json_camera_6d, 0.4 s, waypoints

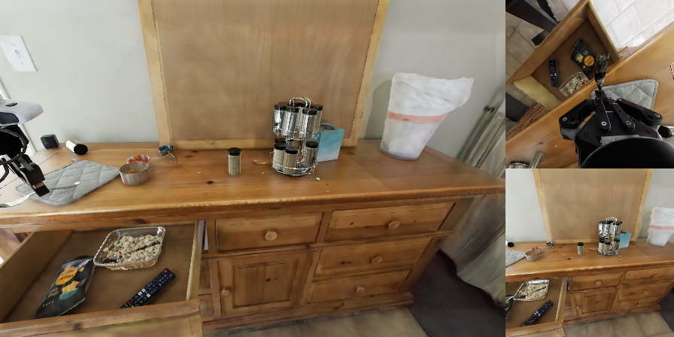R -521 51 500, 3 82 57, -88 -25 40, 8. Camera 369, 5 -88 -48
{"arm": {"position": [-0.521, 0.051, 0.500], "rotation": [-0.474, 0.511, -0.717, -0.880, -0.249, 0.404], "gripper": 0.008}}

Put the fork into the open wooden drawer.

{"arm": {"position": [-0.448, 0.094, 0.449], "rotation": [-0.596, 0.484, -0.640, -0.802, -0.321, 0.504], "gripper": 0.000}}
